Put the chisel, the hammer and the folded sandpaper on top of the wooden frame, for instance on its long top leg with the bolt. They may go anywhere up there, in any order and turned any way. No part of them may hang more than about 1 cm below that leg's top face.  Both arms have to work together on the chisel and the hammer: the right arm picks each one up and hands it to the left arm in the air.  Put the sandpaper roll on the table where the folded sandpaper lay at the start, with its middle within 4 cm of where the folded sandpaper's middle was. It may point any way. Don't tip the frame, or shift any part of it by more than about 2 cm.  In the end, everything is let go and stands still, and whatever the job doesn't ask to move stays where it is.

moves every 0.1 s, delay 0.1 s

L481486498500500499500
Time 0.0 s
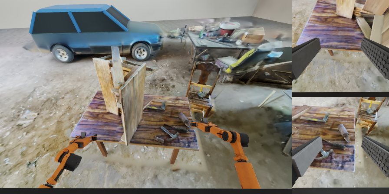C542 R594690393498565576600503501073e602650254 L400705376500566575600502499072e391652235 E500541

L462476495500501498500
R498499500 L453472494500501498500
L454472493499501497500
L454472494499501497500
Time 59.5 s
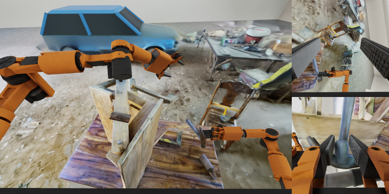C541 R576651353403518514518598502029e633639268 L541576388566552554562422500071e411545331 E500541

R485457519498506517490
R483457518499506517490
R482457518499506517490
R482457518500506517490
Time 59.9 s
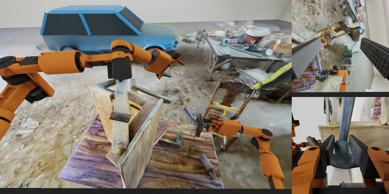C541 R569633361403494523494600499029e623642270 L541576388566552554562422500071e411545331 E500541

R481457518501506518490
R481456518501506518490
R482456518501506517490
R482457518502506517490
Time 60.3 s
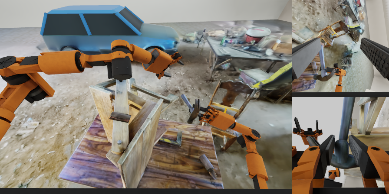C541 R561615369410470532469595502029e610645271 L541576388566552554562422500071e411545331 E500541

R481457517502506517490
R481458516502506516490
R482458515503505515490
R482461512503504512490
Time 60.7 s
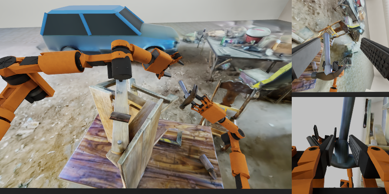C541 R553597376423449538448585508029e594645272 L541576388566552554562422500071e411545331 E500541

R481462510502503510490
R481465507502502507490
R481466504502502505490
R481469501501501503490
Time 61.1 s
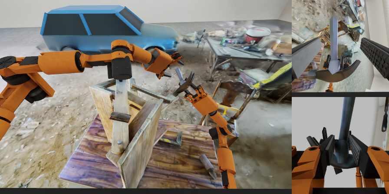C541 R546582380431440540440579513029e583643274 L541576388566552554562422500071e411545331 E500541

R480471499
R488483499
R496494499
R500499500
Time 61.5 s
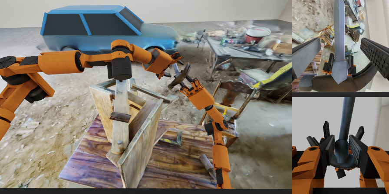C541 R541575380431440540439578513029e578642275 L541576388566552554562422500071e411545331 E500541

hold
hold
L500500500500500500460
L501500500500500500460
L501500500500500500460
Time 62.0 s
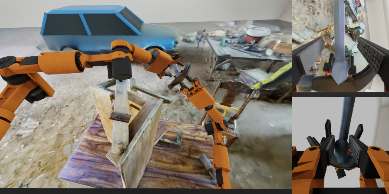C541 R541575380431440540439578513029e578642275 L541576389566552554562422500043e411545331 E500541

L500500500500500499460
L500500500500500500476
L500500500500500500480
L500499500500500500480
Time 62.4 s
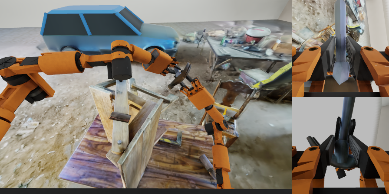C541 R541575380431440540439578514029e578642275 L541576389566552555562422500021e411545331 E500541

L500500500500500500480
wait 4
R500500500500500500515
R500500500500500500515
R500500500500500500514
R499501500500500500505
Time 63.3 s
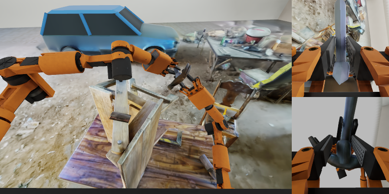C541 R541574380431439540439578514041e578642275 L541577388565553554563422500021e411545331 E500541

hold
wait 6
L493494500
L487488500
L477480500
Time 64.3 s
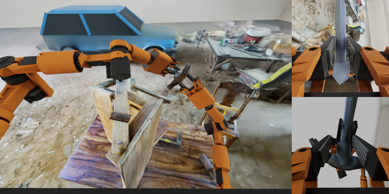C541 R541574380431439539439578514041e578642275 L539574388566553554563422500021e408544330 E500541

L470474501
L467471501
L467472501
L481483501
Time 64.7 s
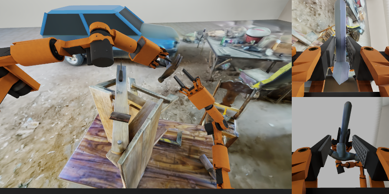C541 R541574380431439539439578514041e578642275 L526563388566553554563422500021e399539329 E500541

L495495501
hold
hold
hold
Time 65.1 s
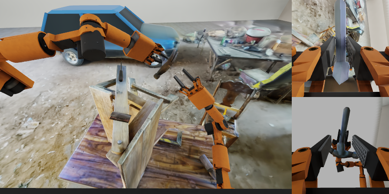C541 R541574380431439539439578514041e578642275 L524562388565553554563422500021e397537328 E500541

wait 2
L499508498499499503490e503496500
L496530494496497511490e512484498
L486555489493494521490e525470495
L468569487491490529490e534459491
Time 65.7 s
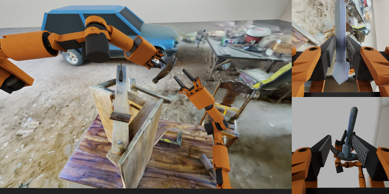C541 R541574380431439539439578514041e578642275 L521575386553566554574434508021e403530326 E500541

L445568488491486535490e541452485
L424554491493482537490e544451480
L412533493496479535490e543455476
L413514493498479531490e538463476
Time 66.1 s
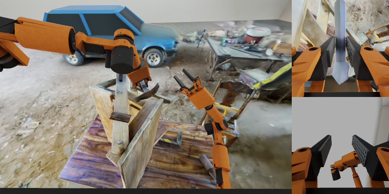C541 R541574380431439539439578514041e578642275 L492599381499586551591480535021e418513320 E500541

L427499493499482524490e530472479
L456494494500489514490e518483486
L483496498501496505490e507494494
L496498500
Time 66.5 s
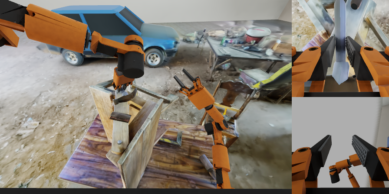C541 R541574380431439539439578514041e578642275 L472599379471583548586500551021e427504314 E500541

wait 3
L499502500
L500504501
L501505501
L501505500
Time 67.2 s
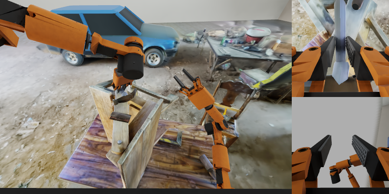C541 R541574380431439539439578514041e578642275 L471600379471583548586500551021e428504314 E500541

L500505500500499501490
L500505500
L501504500
L500504500e498507505
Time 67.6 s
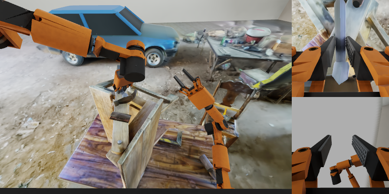C541 R541574380431439539439578514041e578642275 L472602379470582548586501552021e429506315 E500541

L500505500e498508506
L500505501
L500505500
L500504500
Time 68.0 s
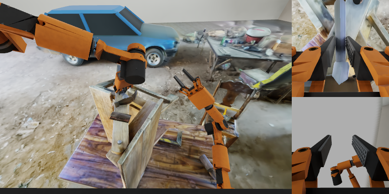C541 R541574380431439539439578514041e578642275 L472603380470582548585501552021e429508316 E500541

L500504500
L500504501
L500505500
L501504500
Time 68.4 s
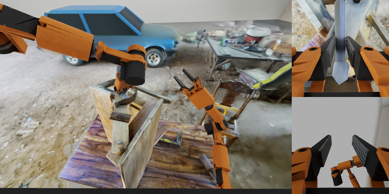C541 R541574380431439539439578514041e578642275 L472604380470582548586501552021e429508316 E500541

L500500500
L500500500
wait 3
L500501500500500500532
L500501500500500500532
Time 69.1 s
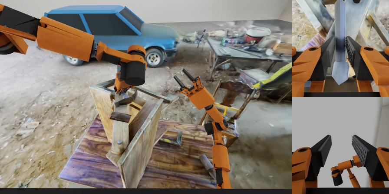C541 R541574380431439539439578514041e578642275 L472604380470582548585500552022e429508317 E500541

L500500500500500500529
L500500500500500500510
hold
hold
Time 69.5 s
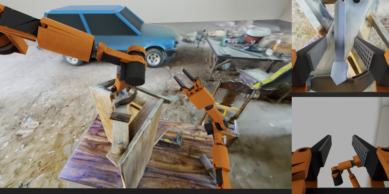C541 R541574380431439539439578514041e578642275 L472604380470582548585500552051e429507316 E500541

hold
L503478495
L506457490
L510451484500500500521
L513453479500500500521
L515454476501500500516
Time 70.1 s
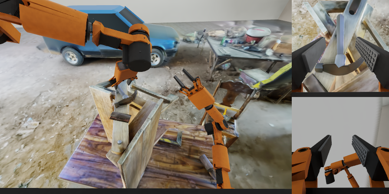C541 R541574380431439539439578514041e578642275 L476586374470582548585501552068e430500310 E500541

L516454474501500500505
L509474485
L503493496
hold
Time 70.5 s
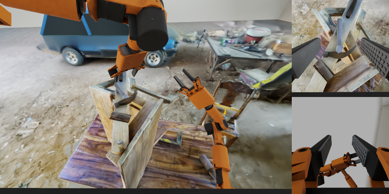C541 R541574380431439539439578514041e579642275 L480574367470582549585500552071e432494305 E500541

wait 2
R499507500500500496500e507501500
R496530498501500484500e525504501
R497562496502499471500e547507500
R507592494500498461500e565506498
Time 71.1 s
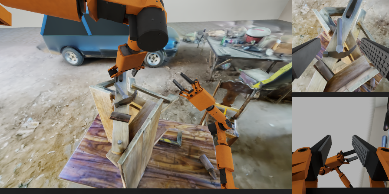C541 R540587379419455538457589515041e590643275 L480574367470582549586500552071e433494305 E500541

R526615489498497454500e576502494
R550627483496496451500e581496490
R572625477493496453500e579490487
R583608473491497459500e569486485
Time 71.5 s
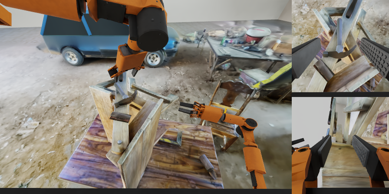C541 R558638372408519534524597510041e618642272 L480574367470582549586500552071e433494305 E500541

R577581473491497468500e554486486
R551546481494498481500e533489492
R521516493497500493500e513496496
R504503499
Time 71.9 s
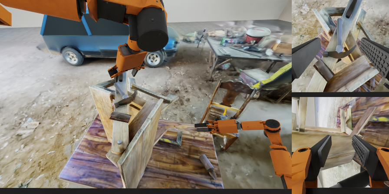C541 R580660365418549528552585502041e636638268 L480574367470582549586500552071e432494305 E500541

hold
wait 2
R501506500500500498500e500501499
R503523501499502494500e499502496
R507545502498503489500e498504492
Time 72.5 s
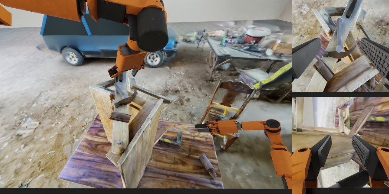C541 R581664365420553529555583501041e636639267 L480574367470582549586500552071e432494305 E500541

R514566500498504483500e498505488
R521579496498504478500e498506485
R528587491499502474500e497507483
R535589487500500471500e497507481
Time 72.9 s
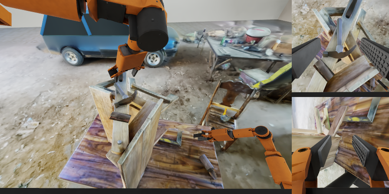C541 R590696364442575531579562496041e635641261 L480574367470582549586500552071e432494305 E500541

R541586482502498469500e497507479
R544578479504495469500e497507477
R543567478504491469500e497506478
R540553481505489471500e497505480
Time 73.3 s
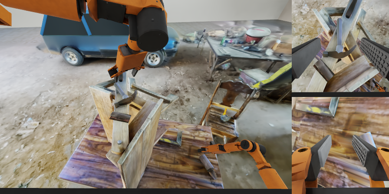C541 R608729357480592533598520504041e634644253 L480574367470582549586500552071e432494305 E500541

R533541484506487474500e497504480
R526531485506487478500e498503482
R518522489505488483500e499502485
R511514492503490487500e498502490
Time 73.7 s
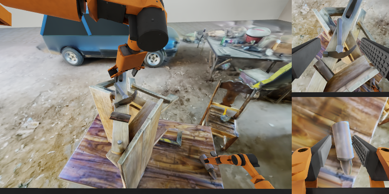C541 R620743351504592540596486523041e633645246 L480574367470582549586500552071e432494305 E500541

R505507496502494493500e499501494
R502503499501498498500e500500498
hold
hold
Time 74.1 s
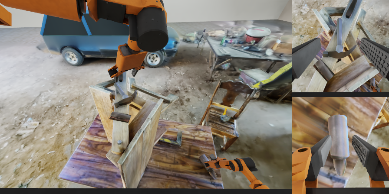C541 R621745350508591542594479527041e632645244 L480574367470582549586500552071e432494305 E500541

hold
hold
R499506495499495497531
R498512491499490495531
R500521500499494497522
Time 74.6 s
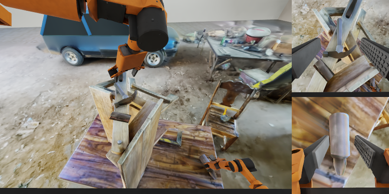C541 R620748349508591542591476535067e632646245 L480574367470582549586500552071e432494305 E500541

R502529510500499500505
R501529515
R500518509
R499506505
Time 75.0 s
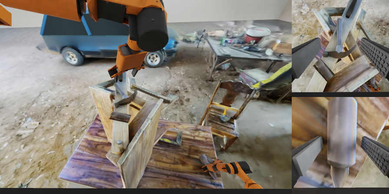C541 R622759351508591541590476535071e629646249 L480574367470582549586500552071e432494305 E500541

R500502502500500500463
R500501501500500500463
R499500500500500500473
R500500500500500500492
